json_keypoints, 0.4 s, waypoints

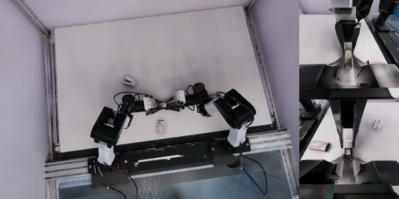R 252 -27 22, 1 98 -21, 100 -1 0, 27. L 252 5 56, -1 -100 -9, -100 0 2, 22. Camera 61 96 1163, 20 -3 -98, -14 -99 0
{"right": {"points": [251.0, -144.7, 47.2, 228.2, -27.3, 21.7, 275.0, -27.5, 21.8]}, "left": {"points": [252.5, 124.4, 67.7, 230.4, 5.1, 57.0, 272.8, 4.8, 56.0]}}

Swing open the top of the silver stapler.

{"right": {"points": [250.5, -146.4, 46.6, 233.5, -29.0, 20.8, 270.0, -29.5, 20.4]}, "left": {"points": [249.7, 157.4, 71.5, 230.7, 37.9, 59.8, 269.9, 38.1, 59.2]}}
